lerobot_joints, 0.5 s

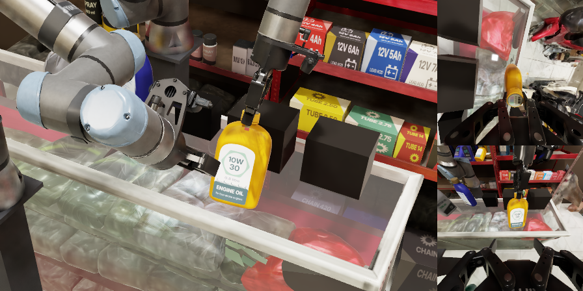R joints -88 -89 -117 -62 132 -88, 450 -327 229, 0 67 -74, 100 0 0, 87. L joints -115 -111 -90 -64 66 -37, 474 -104 196, -11 -41 -91, 20 -90 38, 38. Camera 838 -1043 894, -33 72 -61, 90 44 3
{"right_j1.pos": -87.9, "right_j2.pos": -89.4, "right_j3.pos": -117.2, "right_j4.pos": -61.6, "right_j5.pos": 132.0, "right_j6.pos": -87.6, "right_grip.pos": 100, "left_j1.pos": -115.4, "left_j2.pos": -111.0, "left_j3.pos": -90.2, "left_j4.pos": -63.9, "left_j5.pos": 65.8, "left_j6.pos": -37.1, "left_grip.pos": 44}

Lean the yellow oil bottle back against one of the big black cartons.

{"right_j1.pos": -87.9, "right_j2.pos": -89.4, "right_j3.pos": -117.2, "right_j4.pos": -61.6, "right_j5.pos": 132.0, "right_j6.pos": -87.6, "right_grip.pos": 100, "left_j1.pos": -102.4, "left_j2.pos": -120.8, "left_j3.pos": -80.5, "left_j4.pos": -62.3, "left_j5.pos": 58.0, "left_j6.pos": -15.1, "left_grip.pos": 0}
